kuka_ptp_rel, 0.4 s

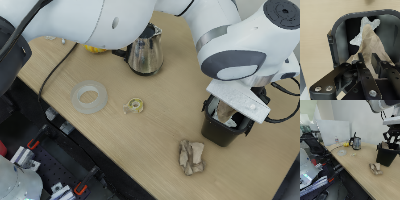R joints -21 22 -17 -100 14 127 -44, 556 -387 179, 10 -1 -99, 2 100 -1, 21. Camera 122 -419 805, 40 32 -86, 62 -78 0

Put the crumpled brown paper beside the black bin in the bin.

PTP_REL {A1 -0.59, A2 -13.29, A3 -1.15, A4 -15.79, A5 -4.51, A6 0.43, A7 -11.56}
GRIP(74.1)
